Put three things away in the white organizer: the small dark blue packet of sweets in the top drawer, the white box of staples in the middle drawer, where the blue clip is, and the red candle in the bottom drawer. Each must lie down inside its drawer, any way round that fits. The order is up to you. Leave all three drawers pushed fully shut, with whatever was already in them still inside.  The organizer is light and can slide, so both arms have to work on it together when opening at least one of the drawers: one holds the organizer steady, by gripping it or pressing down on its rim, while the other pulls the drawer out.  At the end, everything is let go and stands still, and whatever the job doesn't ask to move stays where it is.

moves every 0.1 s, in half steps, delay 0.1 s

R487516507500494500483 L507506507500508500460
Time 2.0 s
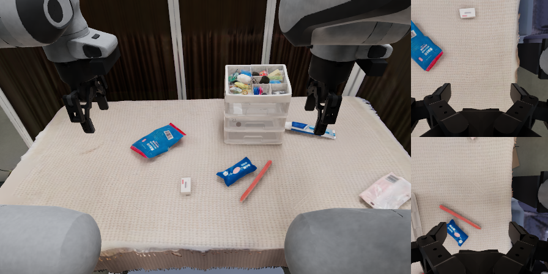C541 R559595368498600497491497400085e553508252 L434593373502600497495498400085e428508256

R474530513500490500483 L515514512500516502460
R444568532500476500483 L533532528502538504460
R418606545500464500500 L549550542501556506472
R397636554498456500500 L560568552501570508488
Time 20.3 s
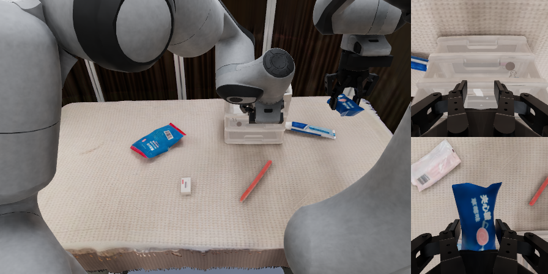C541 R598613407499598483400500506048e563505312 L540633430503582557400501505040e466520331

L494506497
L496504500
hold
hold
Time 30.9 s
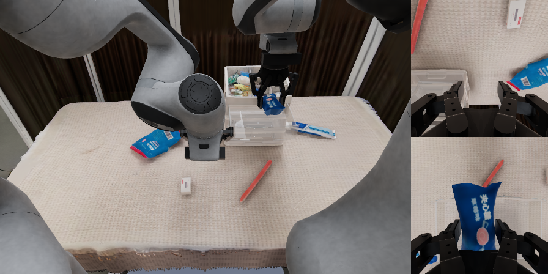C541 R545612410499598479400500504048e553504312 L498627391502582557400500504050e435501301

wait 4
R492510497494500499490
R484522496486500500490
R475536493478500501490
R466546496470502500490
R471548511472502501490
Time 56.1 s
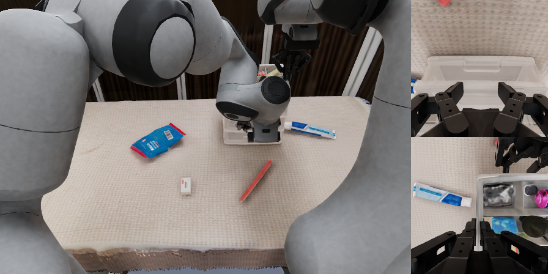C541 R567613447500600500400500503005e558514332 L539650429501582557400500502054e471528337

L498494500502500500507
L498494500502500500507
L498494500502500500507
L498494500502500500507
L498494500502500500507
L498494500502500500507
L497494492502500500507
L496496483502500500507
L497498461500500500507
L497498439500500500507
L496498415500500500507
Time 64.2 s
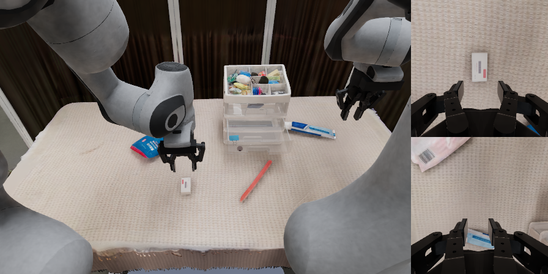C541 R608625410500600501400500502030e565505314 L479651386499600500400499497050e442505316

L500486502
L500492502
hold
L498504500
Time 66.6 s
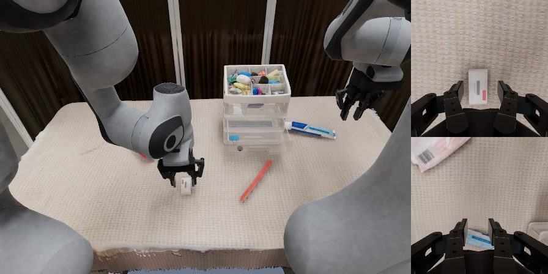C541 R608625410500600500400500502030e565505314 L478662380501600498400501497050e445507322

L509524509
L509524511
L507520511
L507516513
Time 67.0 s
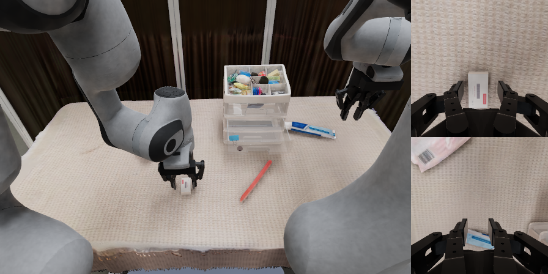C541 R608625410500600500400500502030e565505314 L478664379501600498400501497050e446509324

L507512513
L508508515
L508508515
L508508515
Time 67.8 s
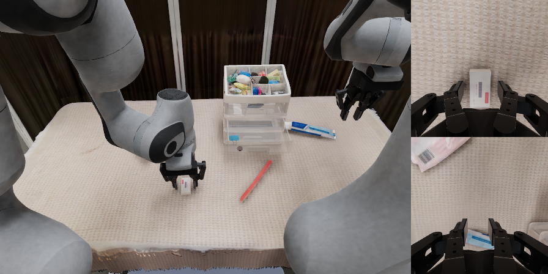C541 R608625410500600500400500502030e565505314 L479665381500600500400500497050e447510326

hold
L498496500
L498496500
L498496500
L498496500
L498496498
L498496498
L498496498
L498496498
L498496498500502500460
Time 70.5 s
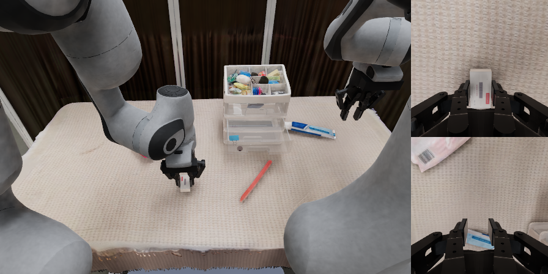C541 R608625410500600500400500502030e565505314 L479662382500600501400500497028e445508322

L538346519498502498490
L566348536
L593360551498504496490
L621398565497506496490
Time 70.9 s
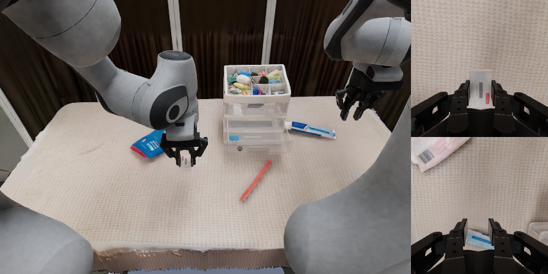C541 R608625410500600500400500502030e565505314 L482640385498600502400498497028e440502308

L644434574495504495490
L664476578490504497490
L676510581490502497490
L683534588488500499490
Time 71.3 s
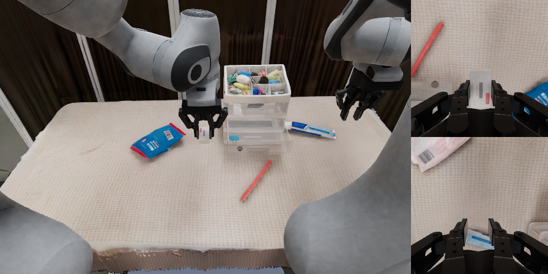C541 R608625410500600500400500502030e565505314 L495625394499600505400499501028e440502306

L682546592490500501490
L675548587490500501490
L668542579492500501490
L652538559492500501490
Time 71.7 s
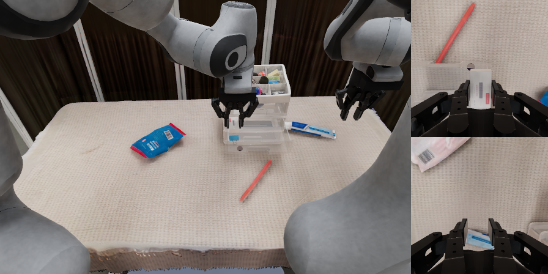C541 R608625410500600500400500502030e565505314 L518625406501600503400501503028e450508322

L640534541494498501490
L610556523494498501490
L583578514494498501490
L556596507494498501490
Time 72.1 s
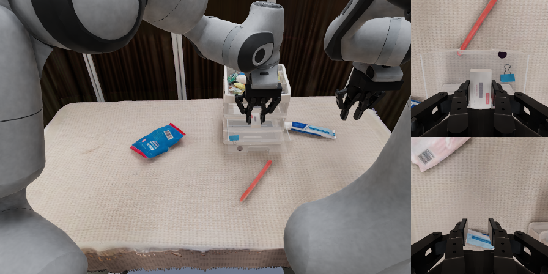C541 R608625410500600500400500502030e565505314 L536629413501600502400501503028e459518333

L538604505
L532594504
L532582504
L530564504
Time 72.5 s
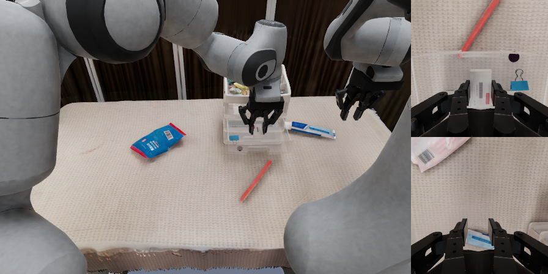C541 R608625410500600500400500502030e565505314 L538639414500600500400500504028e463523338

L530554504
L530540504
L530532504
L530526504
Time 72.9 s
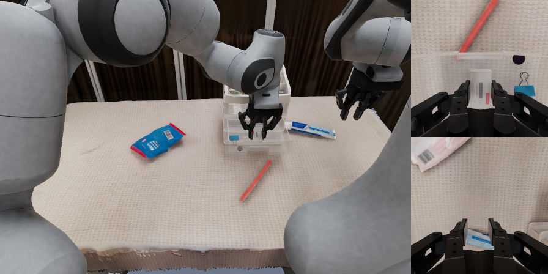C541 R608625410500600500400500502030e565505314 L538645414500600500400500504028e464525340

L530526504
L528524501
L520520500
L512512501
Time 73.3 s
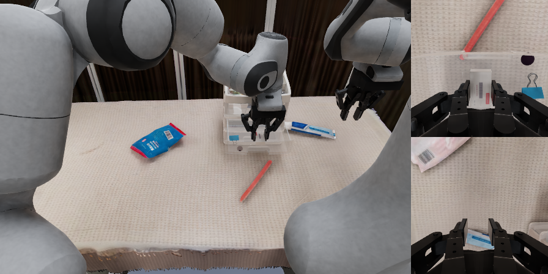C541 R608625410500600500400500502030e565505314 L541647414500600500400500503028e465527341

L502502502
L496494503
L496496498
L497498496
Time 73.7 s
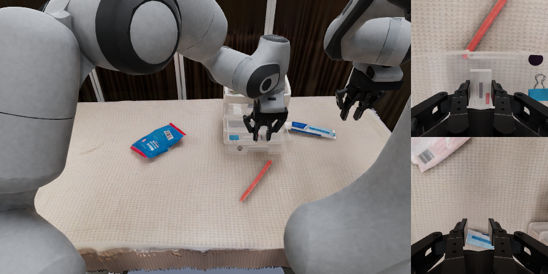C541 R608625410500600500400500502030e565505314 L543648415500600500400500502028e467529342

L497498496
L497498496
L497498496
L497498496
L497498496
L497498496
L497498496500500502517
L497498496500500502517
L497498496500500502517
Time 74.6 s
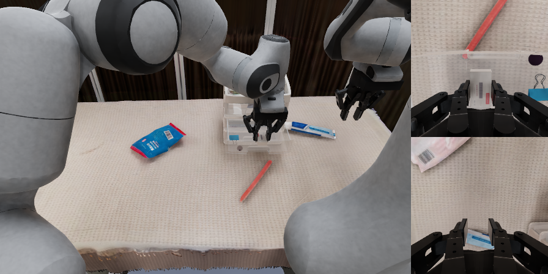C541 R608625410500600500400500502030e565505314 L543648415500600500400500502031e467529342

L497498496500500502511
L497498496
L497496496
L498496498
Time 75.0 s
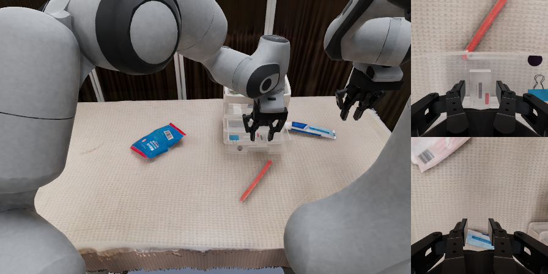C541 R608625410500600500400500502030e565505314 L542648414500600500400500502045e467529342

L498496498
L498496498
L498496498
hold
L498484500
L500470500
L500434500
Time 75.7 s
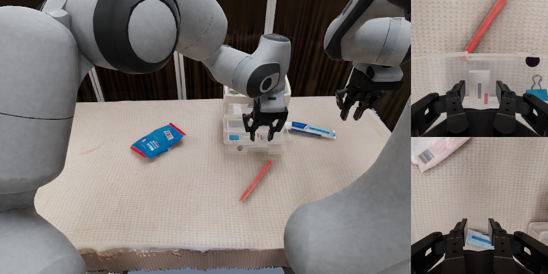C541 R608625410500600500400500502030e565505314 L542647414499600500400499502045e466528341

L502404500
L495388491502500498500
L490384481506500497500
L466408448523500495500
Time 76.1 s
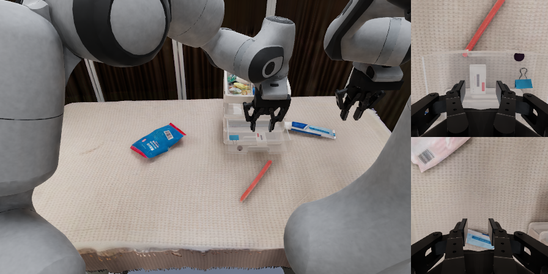C541 R608625410500600500400500502030e565505314 L542634414498600502400498503045e463522336

L442436414537500494500
L428466391547500496500
L425484372551500496500
L449502391545502495500
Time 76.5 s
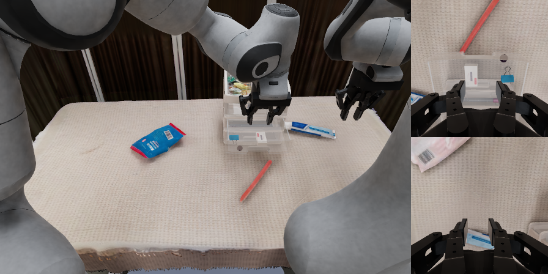C541 R608625410500600500400500502030e565505314 L537624407499598517400499502045e457512325

L474514416535502494500
L499524443529502493500
L514530463525502493500
L536548472529502493500
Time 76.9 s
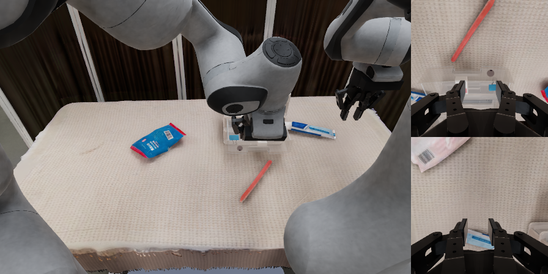C541 R608625410500600500400500502030e565505314 L530625391498592540400497502045e450505311

L550562472531502494500
L554576490523502495500
L549588512513502495500
L537584547
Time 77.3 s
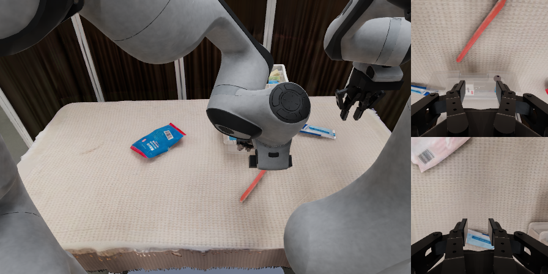C541 R608625410500600500400500502030e565505314 L534632385502583556400500503045e454506312

L529574576
L528552590
L531536594
L532524605
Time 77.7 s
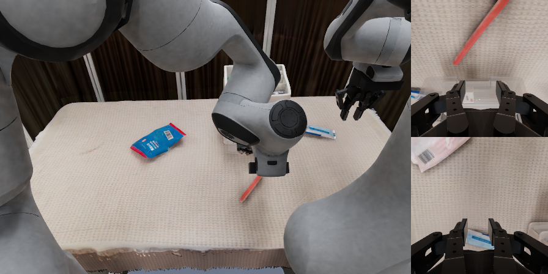C541 R608625410500600500400500502030e565505314 L534640392500581558400499501045e460511318

L530518616
L527518626496504500500
L526520632496504500500
L526522620494504499500
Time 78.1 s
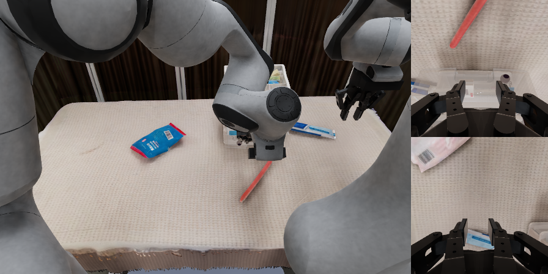C541 R608625410500600500400500502030e565505314 L535640404500581559400499501045e462514323

L528524606494504497500
L526524588494504497500
L526526572494504497500
L526526555492504499500
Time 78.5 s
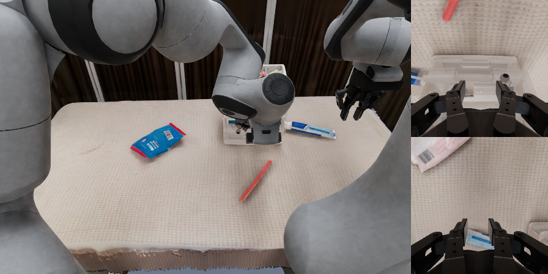C541 R608625410500600500400500502030e565505314 L536639420500580560400499501045e464518330

L523524545492504499500
L522524537492504497500
L520522535494504497500
L521522529494504497500
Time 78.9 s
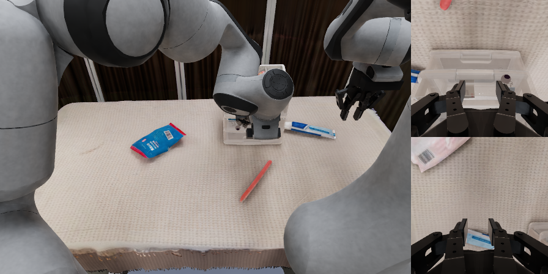C541 R608625410500600500400500502030e565505314 L536640424500580559400499501045e465520333

L519522524494504497500
L519522522494504497500
L518520520494504497500
L518520520494504497500
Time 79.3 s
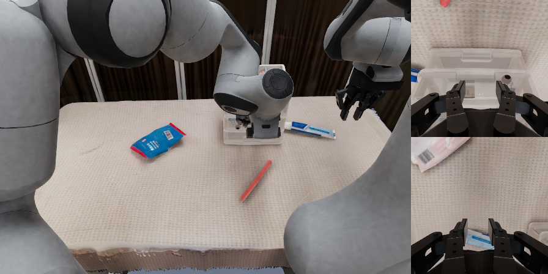C541 R608625410500600500400500502030e565505314 L537640425500580560400499501045e465521333

L518520520494504497500
L514520518494504499500
L510516513
L507510507
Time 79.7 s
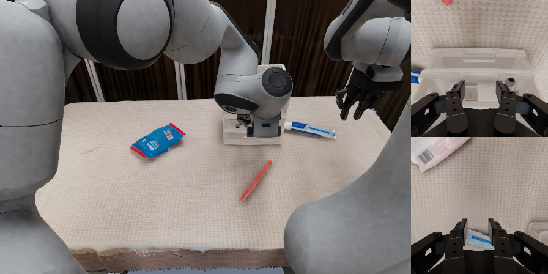C541 R608625410500600500400500502030e565505314 L538642427501582558400500502045e466522335

L504502500
hold
L500496498
L500494498
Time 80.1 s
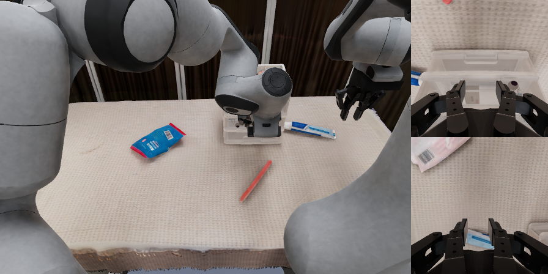C541 R608625410500600500400500502030e565505314 L539643428502582557400500503045e466524336

L500494498
L498496498
L498496498
L496496498
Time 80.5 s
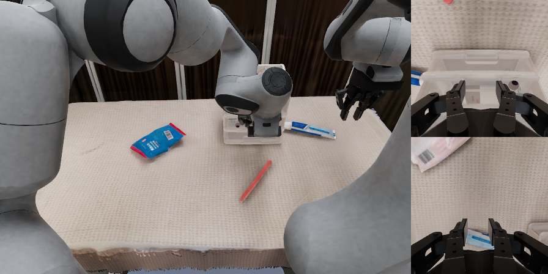C541 R608625410500600500400500502030e565505314 L539643428502582557400500503045e466524336

L496496498
L496496498
L496492479500498500491
L495486461500498500491
L493482439498502500491
L485478420496506502500
L478478395483522504500
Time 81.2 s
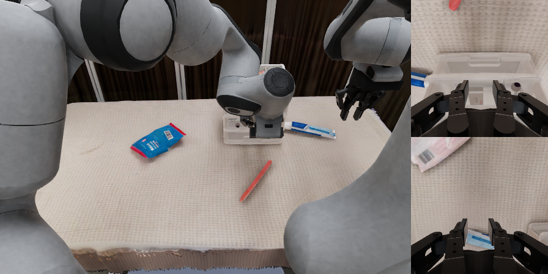C541 R608625410500600500400500502030e565505314 L541643424503583556400500505036e465522335

L473478376471538505500
L470480382467542504500
L464482401471540505500
L464486415475534505500
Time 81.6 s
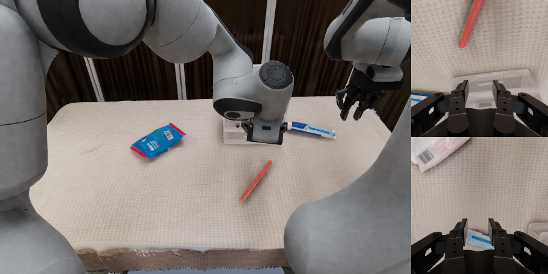C541 R608625410500600500400500502030e565505314 L541641409509590543402499522036e460517331

L470490418477532505500
L473492404473540509500
L473492392470546513500
L470492398472544515500
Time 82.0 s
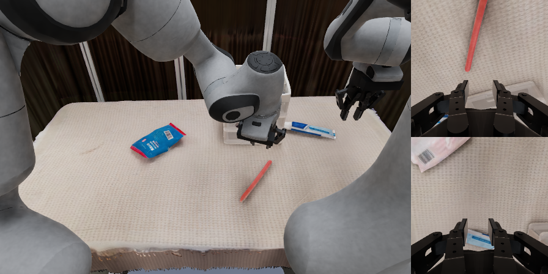C541 R608625410500600500400500502030e565505314 L539639397513595527409501541036e454513329

L467492409478538515500
L470492434486526514500
L471494452493518511500
L475496471497510508500
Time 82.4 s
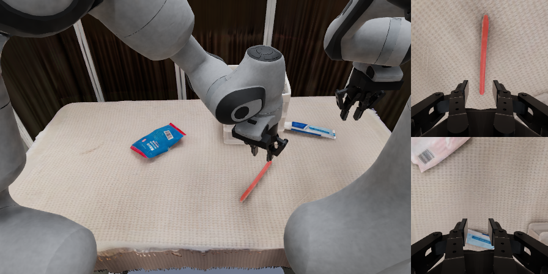C541 R608625410500600500400500502030e565505314 L538639386511599513418502557036e451511326

L478498483499504506500
L477500489
L479500491
L479498491
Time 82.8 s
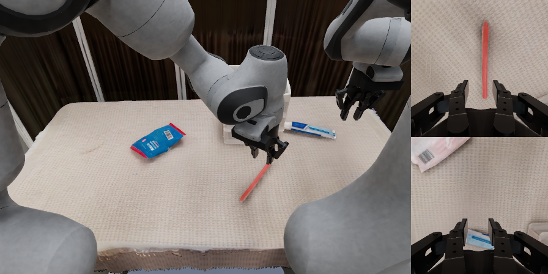C541 R608625410500600500400500502030e565505314 L537638383510599511421501561036e450510325

L479498493
L481498494
L486496496
L492496497
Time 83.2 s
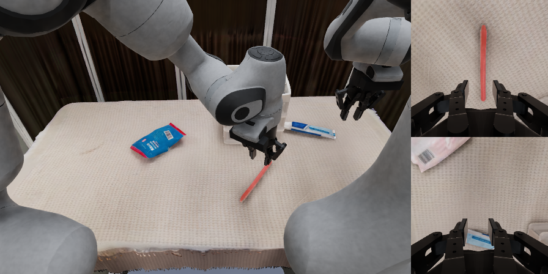C541 R608625410500600500400500502030e565505314 L535639382509599511420500561036e450510324

L498496500
hold
hold
L504504500
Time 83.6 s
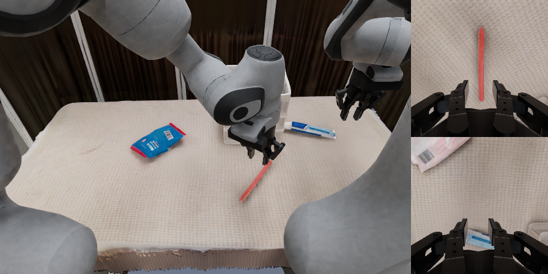C541 R608625410500600500400500502030e565505314 L534638382508599511420500560036e450509323

L504504500
L504504500
L504504500
L504504500
L504504500
L504504500
L502522500
L500540500
L500570500
L502592502
L506596501
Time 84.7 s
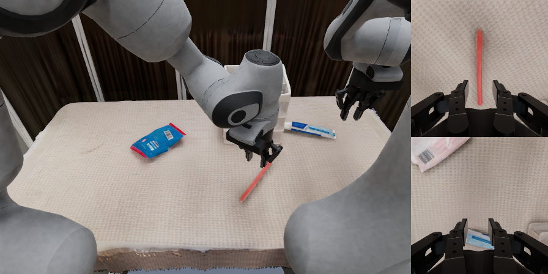C541 R608625410500600500400500502030e565505314 L533642382507599511420499561036e451510325

L510592499
L512580501
L514564504
L517548508
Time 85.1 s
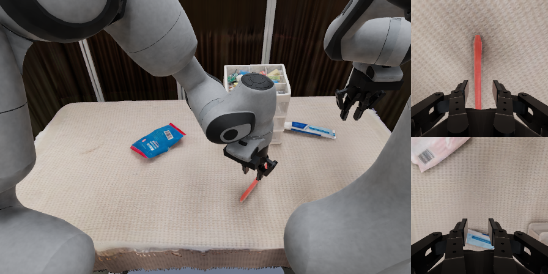C541 R608625410500600500400500502030e565505314 L531655381507599509420500561036e454515332

L519536510
L521530511
L521528511
L519528510
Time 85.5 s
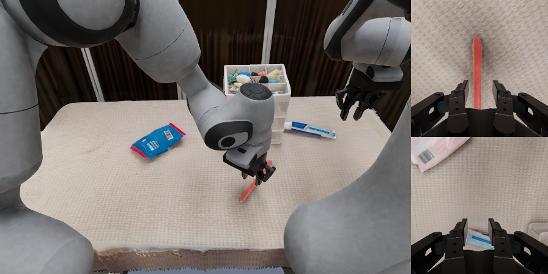C541 R608625410500600500400500502030e565505314 L531660381507599509420499561036e456518335

L519524508
L519524508
L519524508
L519524508
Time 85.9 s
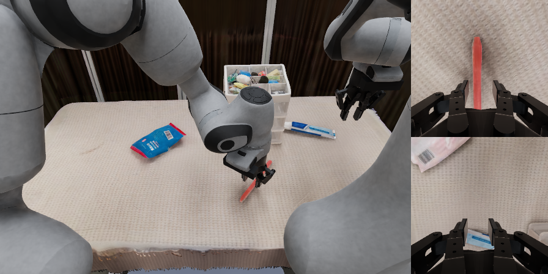C541 R608625410500600500400500502030e565505314 L531662381507599510420499561036e457519336

L519520508
L519516508
L517512508
L517508508
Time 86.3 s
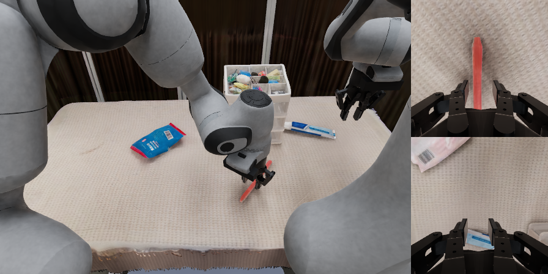C541 R608625410500600500400500502030e565505314 L531664381507599510420499561036e458520337

L515508508
L511506505
L506504503
hold
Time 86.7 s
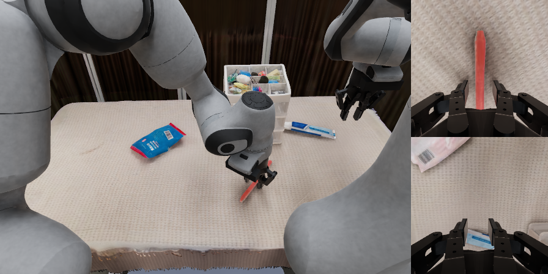C541 R608625410500600500400500502030e565505314 L533665382508599511420500560036e459521338

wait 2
L498496500
L498496500
L498496500
L498496500
L498496500
L498496500
L498496500
R500500500500500500510 L498496500500500500464
